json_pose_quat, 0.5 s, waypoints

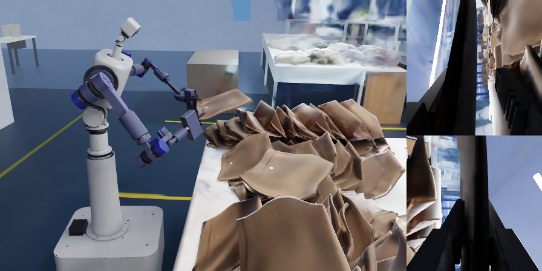R 558 71 277, 63 71 31, -33 -12 94, 9. L 551 363 275, 57 -82 9, 17 1 -99, 29. Base. Camera 511 -2034 923, 2 94 -34, 100 -2 0
{"right": {"position": [0.558, 0.071, 0.277], "rotation": [0.347, 0.161, 0.565, 0.731], "gripper": 0.009}, "left": {"position": [0.551, 0.363, 0.275], "rotation": [0.271, -0.155, 0.657, -0.687], "gripper": 0.029}, "base": [0.000, 0.000, 0.000]}

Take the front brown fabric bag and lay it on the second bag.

{"right": {"position": [0.558, 0.072, 0.276], "rotation": [0.345, 0.161, 0.567, 0.731], "gripper": 0.000}, "left": {"position": [0.550, 0.361, 0.277], "rotation": [0.267, -0.156, 0.653, -0.691], "gripper": 0.082}}
